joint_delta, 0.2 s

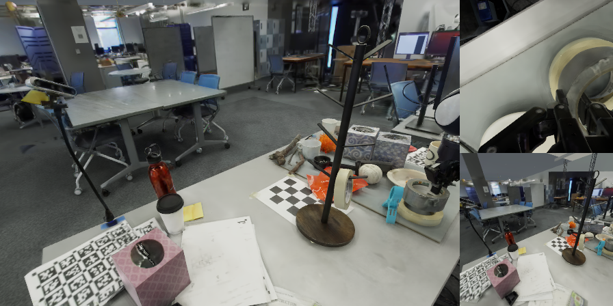R joints -19 33 -18 -116 19 146 -17, 480 -360 94, 0 0 -100, 53 85 0, 15. Camera 440 469 542, 70 -55 -46, -64 -77 -6

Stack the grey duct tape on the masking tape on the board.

R498507502501502507497485
